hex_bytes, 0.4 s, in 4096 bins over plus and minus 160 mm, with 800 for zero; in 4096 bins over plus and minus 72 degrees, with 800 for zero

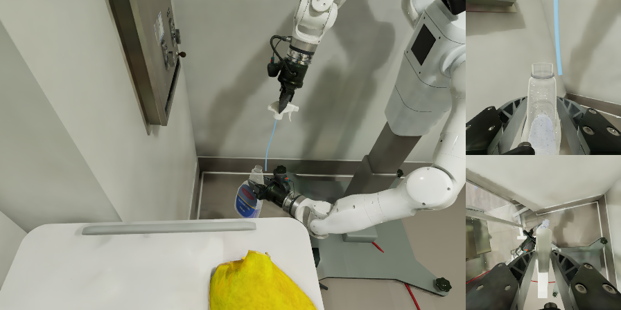R 160 662 736, -23 93 -29, 14 33 93, 19. L 81 943 652, -66 26 71, 75 35 57, 40. Camera 651, 0 77 64, 100 0 0

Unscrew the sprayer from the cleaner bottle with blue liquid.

8007FE72D7FD7FD8FBFFF91B45F80689E7F3783FFF
